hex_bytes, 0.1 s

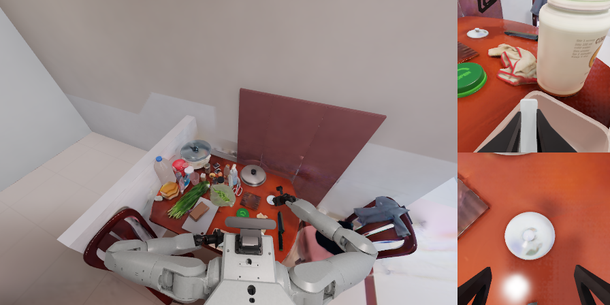R 389 1274 694, -19 82 54, 95 1 33, 80. L -16 1262 401, 92 32 22, 23 -1 -97, 15. Camera 1383, 0 72 69, 100 1 0

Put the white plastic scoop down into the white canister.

80080080080080080018B7F6803804800800800FFF
